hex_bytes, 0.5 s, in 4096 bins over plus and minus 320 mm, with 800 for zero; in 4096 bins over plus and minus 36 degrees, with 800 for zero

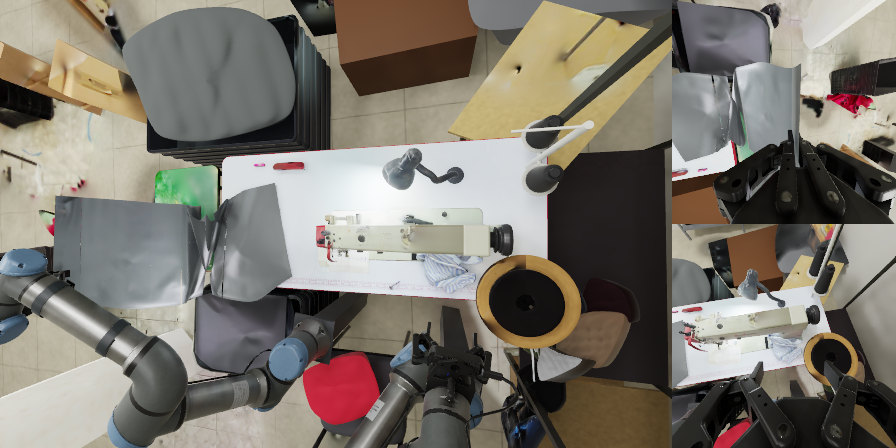R 25 761 -223, 7 88 47, 99 0 -16, 87. L -1099 732 -146, -24 97 0, -97 -24 0, 5. Camera 1175, -29 96 1, 96 29 0

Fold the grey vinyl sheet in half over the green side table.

8008008008008008000037EB83E76775A806804FF0
